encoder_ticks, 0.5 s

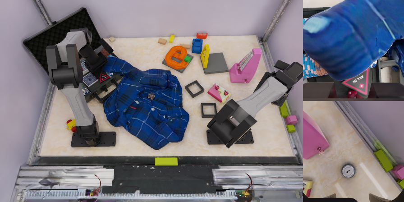R joints -53 51 42 -50 -9 -15, 130 -450 116, 44 -31 -84, -58 -81 0, 64. L joints 4 108 78 -62 16 58, 316 317 57, 1 -28 -96, -80 -57 16, 13. Camera -325 20 950, 48 2 -88, -1 -100 -3
1444,2626,2527,1477,1941,1878,64,2096,3272,2940,1347,2232,2707,13

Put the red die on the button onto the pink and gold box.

1444,2626,2527,1477,1941,1878,64,2071,3250,3175,1106,2237,2685,0
